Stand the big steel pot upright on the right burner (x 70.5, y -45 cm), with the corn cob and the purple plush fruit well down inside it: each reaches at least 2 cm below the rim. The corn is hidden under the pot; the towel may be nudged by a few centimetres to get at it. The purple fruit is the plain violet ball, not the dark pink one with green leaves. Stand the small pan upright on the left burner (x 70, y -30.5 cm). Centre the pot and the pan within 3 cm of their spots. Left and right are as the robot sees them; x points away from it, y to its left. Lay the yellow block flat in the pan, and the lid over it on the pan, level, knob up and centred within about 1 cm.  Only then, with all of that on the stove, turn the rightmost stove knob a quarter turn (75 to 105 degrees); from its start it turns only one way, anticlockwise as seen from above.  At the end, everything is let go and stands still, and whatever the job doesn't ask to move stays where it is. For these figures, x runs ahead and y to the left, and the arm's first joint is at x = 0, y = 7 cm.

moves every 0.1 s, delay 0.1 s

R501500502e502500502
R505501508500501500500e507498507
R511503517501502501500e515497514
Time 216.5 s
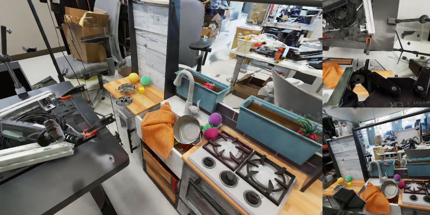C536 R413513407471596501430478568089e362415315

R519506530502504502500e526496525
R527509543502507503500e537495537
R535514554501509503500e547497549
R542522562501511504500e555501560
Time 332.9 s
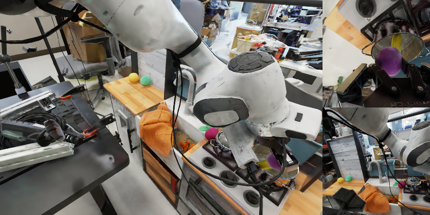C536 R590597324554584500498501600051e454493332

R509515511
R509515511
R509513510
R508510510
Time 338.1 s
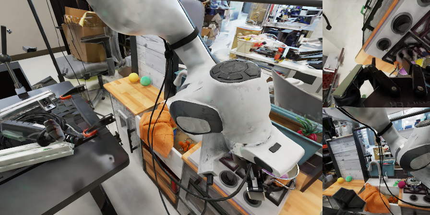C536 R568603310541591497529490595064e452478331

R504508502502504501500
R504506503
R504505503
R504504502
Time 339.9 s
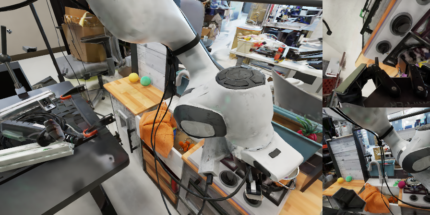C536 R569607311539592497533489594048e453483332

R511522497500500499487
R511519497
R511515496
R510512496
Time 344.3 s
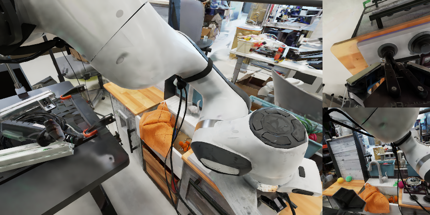C536 R574618311533593517458498591008e454499315

R500503500496472497500
R501503500497479497500
R501504500497487498500
R502504500498492498500
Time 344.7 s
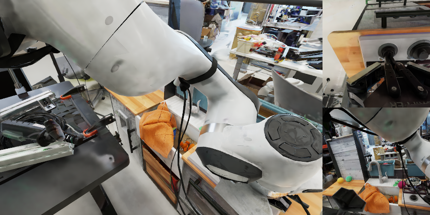C536 R574617310530593522439501579008e453501312

R500505504498494499500
R500505507499495499500
R499504509499496500500
R499504508500497500500
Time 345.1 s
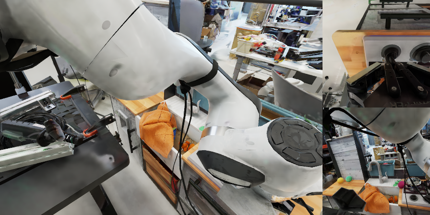C536 R575618309531593522437503577008e453502311

R499504508500497500500
R499504507
R499504506
R499504505
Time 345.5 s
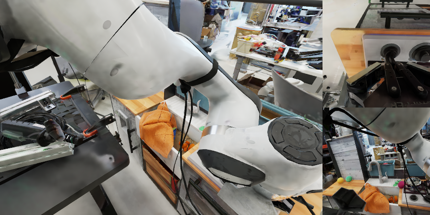C536 R575617310530593522435503576008e453502312

R499504504
R499504504
R498504504
R498504503
R498504503
R498500503500500500540
R498495503500500500540
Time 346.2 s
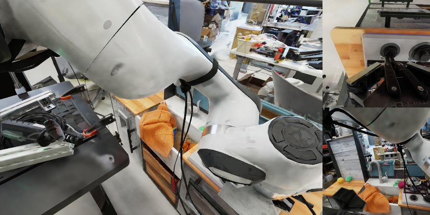C536 R575617310530593522435503576008e453502312

R495483500500500500540
R491471497500500500540
R483457496500502500540
R474444497500504501540
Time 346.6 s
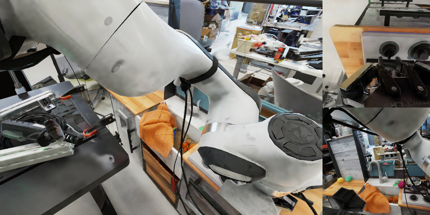C536 R575616311531593522434504575040e453499312

R460441510501511501540
R447441523502517502536
R450456521502515503527
R446462521501515504518
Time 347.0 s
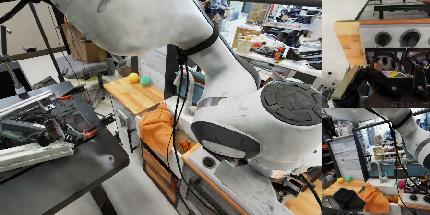C536 R572603315534592522440503580075e452483313

R447466518500516504510
R449467515500517503500
R456471509499515502500
R460472505499514502500
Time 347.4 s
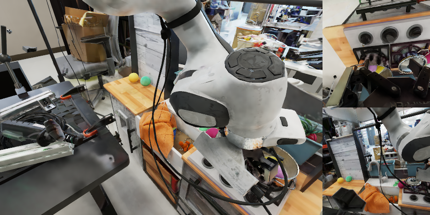C536 R563597324534592520449500586089e450469317

R463474501499513502500
R466475500499512502500
R469476499498511501500
R472478497498510501500
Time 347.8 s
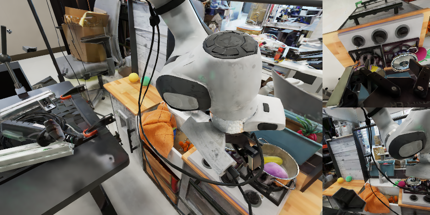C536 R557594328534592518456499590089e447462320

R475479496499510500500
R477481495499509500500
R478481494499509500500
R478482494499508500500
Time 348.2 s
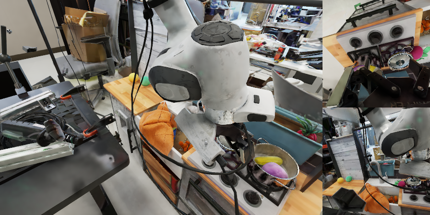C536 R553591331535592516460499592089e446458323

R479482494499508500500
R481483492499507500500
R483485490499507500500
R485486489499506500500
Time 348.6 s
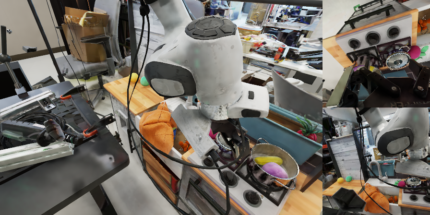C536 R552590332535593515462499593089e445456325

R486487489498506500500
R487487489498505500500
R487487490499505500500
R486488492499504500500
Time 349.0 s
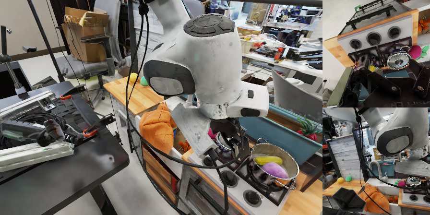C536 R551589331535593514464500593089e444455325

R486493494500503501500
R488499497
R491503499
R496504501
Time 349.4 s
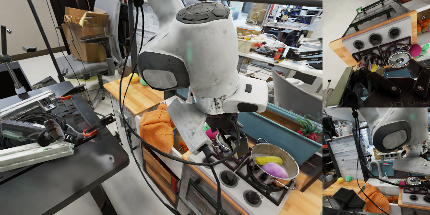C536 R549585329536593512467500595089e442451325

R500504501
R503502501
R504501501
R504501500
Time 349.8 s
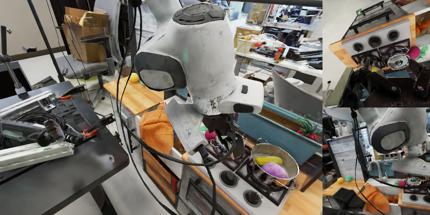C536 R547586329535593512468500595089e442451325

R504501500
R504501500
R504501500
R504501500
R504502500
R503502500
R502503500
R502503500
R501502500
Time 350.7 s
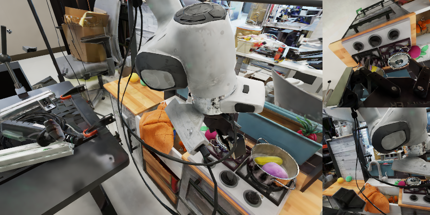C536 R548586329535593512468500595089e442451325

hold
hold
hold
hold
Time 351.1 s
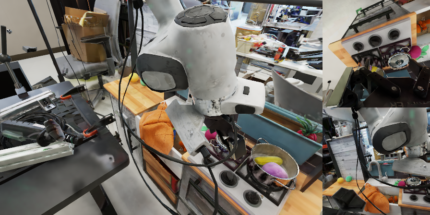C536 R548586329535593512468500595089e442452325

hold
hold
hold
hold
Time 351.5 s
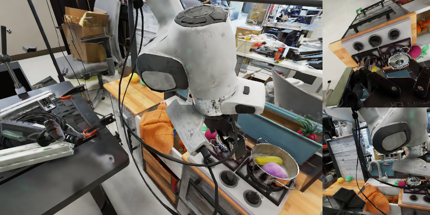C536 R548586329535593512468500595089e442452325

hold
hold
hold
hold
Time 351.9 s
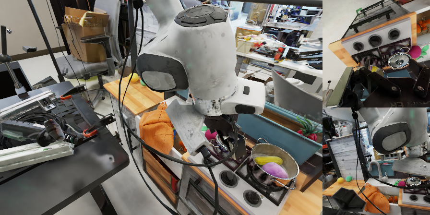C536 R548586329535593512468500595089e442452325

hold
hold
hold
hold
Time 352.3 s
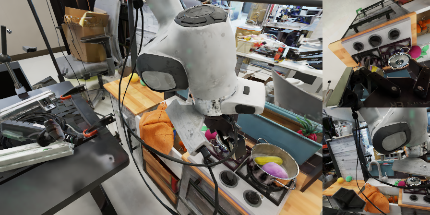C536 R548586329535593512468500595089e442452325

done
